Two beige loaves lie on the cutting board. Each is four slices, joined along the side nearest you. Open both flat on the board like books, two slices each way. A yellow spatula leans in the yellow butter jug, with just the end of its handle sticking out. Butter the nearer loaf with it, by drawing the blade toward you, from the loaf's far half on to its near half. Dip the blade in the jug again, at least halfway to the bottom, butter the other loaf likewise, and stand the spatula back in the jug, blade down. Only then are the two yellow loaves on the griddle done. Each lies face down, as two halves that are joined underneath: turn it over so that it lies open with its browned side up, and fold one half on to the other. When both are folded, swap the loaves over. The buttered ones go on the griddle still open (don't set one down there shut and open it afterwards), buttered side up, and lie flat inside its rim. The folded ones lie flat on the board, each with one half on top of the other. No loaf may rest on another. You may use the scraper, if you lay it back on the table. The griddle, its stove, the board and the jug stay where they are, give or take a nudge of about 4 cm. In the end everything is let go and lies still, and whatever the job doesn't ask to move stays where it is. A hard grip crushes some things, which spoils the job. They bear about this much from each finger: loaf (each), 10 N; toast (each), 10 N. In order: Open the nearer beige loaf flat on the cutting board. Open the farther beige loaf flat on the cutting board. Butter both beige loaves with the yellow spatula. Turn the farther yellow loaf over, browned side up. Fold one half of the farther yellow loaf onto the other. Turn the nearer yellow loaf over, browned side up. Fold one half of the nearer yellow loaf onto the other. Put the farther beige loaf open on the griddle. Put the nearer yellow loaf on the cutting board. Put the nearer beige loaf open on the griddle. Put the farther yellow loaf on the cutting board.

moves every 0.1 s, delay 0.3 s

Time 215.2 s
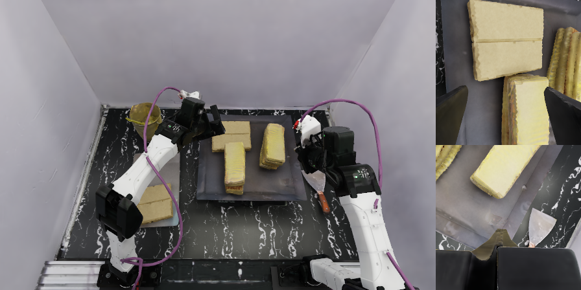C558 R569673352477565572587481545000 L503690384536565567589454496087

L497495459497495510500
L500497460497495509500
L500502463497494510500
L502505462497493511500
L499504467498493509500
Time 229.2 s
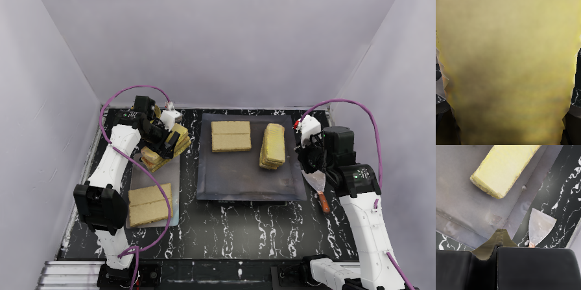C558 R569673352477565572587481545000 L455706374542587526572486432067

L479519494499526495500
L488524494498521494500
L495527496498517494500
L503529496497511494500
L509534494495507493500
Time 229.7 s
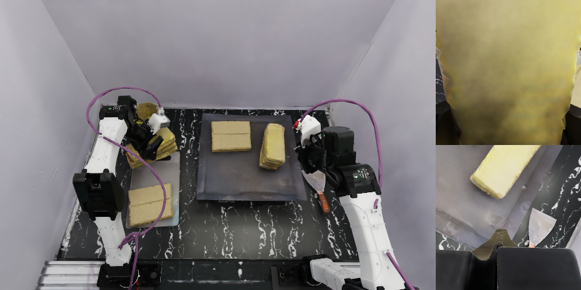C558 R569673352477565572587481545000 L442714377545588514554486417067

L510536495494504493500
L510533496494503493500
L509523496495502493500
L509517496497501493500
L510513494497501493500
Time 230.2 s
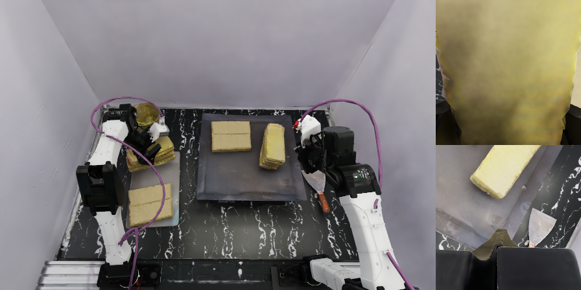C558 R569673352477565572587481545000 L440729378546588507545483412067

L510512493496501493500
L509508493496500494500
L509507492496500494500
L509508490495500493500
L509508490495500493500
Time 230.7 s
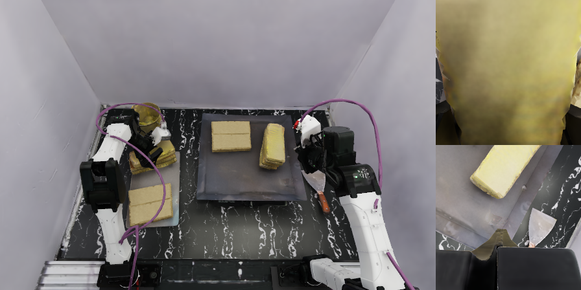C558 R569673352477565572587481545000 L440735379546588507544484412067

L509507490495500493500
L509506490495500493500
L509506490495500494500
L509503490495500494521
L509502489494500493521
